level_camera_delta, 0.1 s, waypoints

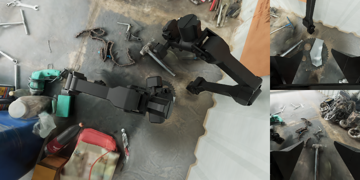R 98 567 272, -59 64 49, 65 1 76, 86. L 108 569 -16, 57 82 3, 6 0 -100, 79. Camera 861, -3 100 4, 100 3 0

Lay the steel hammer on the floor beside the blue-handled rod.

R482575517481502479500 L500500501500500499501
